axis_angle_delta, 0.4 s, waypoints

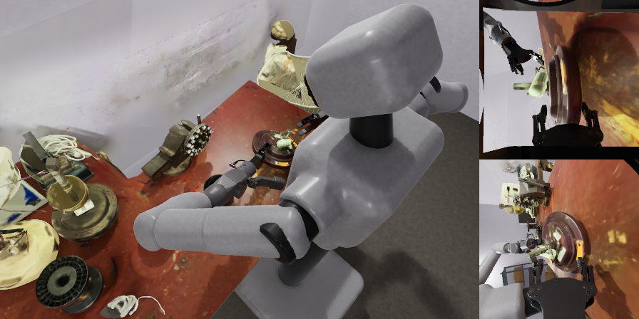R 289 -291 95, 34 88 -34, 0 -36 -93, 72. L 318 -120 73, 21 -89 -41, -2 41 -91, 72. Camera -69 397 975, 40 -39 -83, -71 -71 -1

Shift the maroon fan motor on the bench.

right position: 0.1 0.5 -0.3; rotation: 0.60 -0.80 -0.04 0.2
left position: 0.0 0.1 -0.1; rotation: -0.36 -0.44 0.82 4.0; gripper: 7.2
